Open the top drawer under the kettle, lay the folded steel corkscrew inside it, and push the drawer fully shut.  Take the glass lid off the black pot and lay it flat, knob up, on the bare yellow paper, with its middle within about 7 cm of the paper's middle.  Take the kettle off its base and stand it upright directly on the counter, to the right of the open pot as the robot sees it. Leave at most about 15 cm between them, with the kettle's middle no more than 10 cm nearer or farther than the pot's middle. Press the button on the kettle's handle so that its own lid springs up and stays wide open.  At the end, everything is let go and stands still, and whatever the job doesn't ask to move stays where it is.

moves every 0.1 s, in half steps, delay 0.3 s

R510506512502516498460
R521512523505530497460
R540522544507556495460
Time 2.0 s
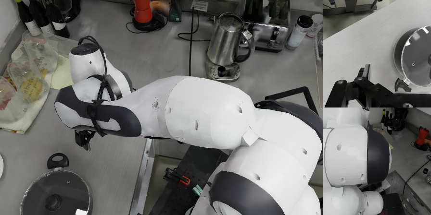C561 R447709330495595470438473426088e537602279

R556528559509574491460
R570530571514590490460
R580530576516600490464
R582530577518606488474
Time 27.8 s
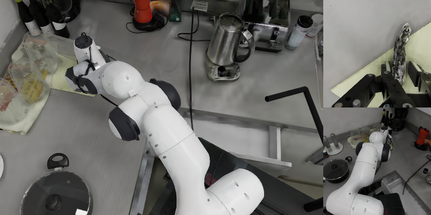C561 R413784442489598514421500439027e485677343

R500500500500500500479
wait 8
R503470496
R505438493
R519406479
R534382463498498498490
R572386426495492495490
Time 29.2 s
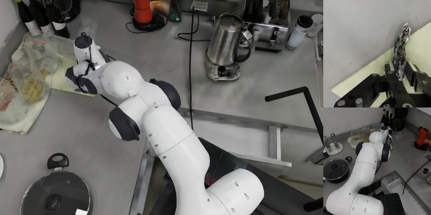C561 R413784442489598515421500439022e485675343

R602398394491488493490
R635428362489486490490
R656452343489484490490
R669466329489482492490
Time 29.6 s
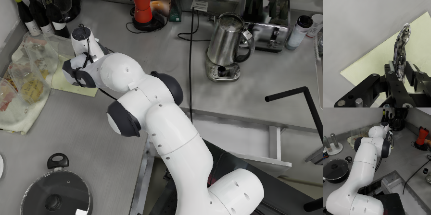C561 R415771441489598515422501437022e487663341

R672472321489480492490
R670470319489480492490
R664466320489478494490
R663464328491478495490
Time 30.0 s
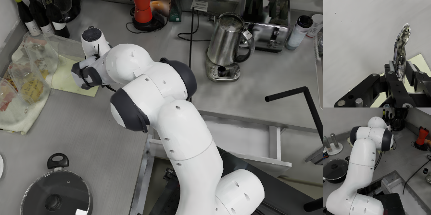C561 R433765426494599509428502431022e493642335

R665464336492478497490
R671468351496476497490
R678474364498474498490
R683480385500474500490
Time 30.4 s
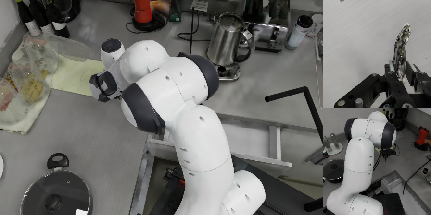C561 R456764406499600502435501424022e503626326

R686484402500472500490
R690488421502472502490
R689492435504472503490
R686494442506472503490
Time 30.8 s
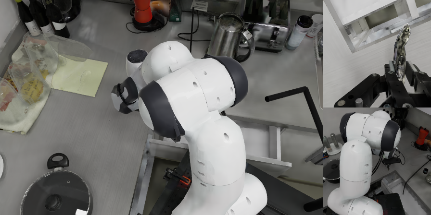C561 R481763391501600498445499417022e514616319

R682496446506472503490
R678498447506472503490
R675498451504472503490
R673500453506472503490
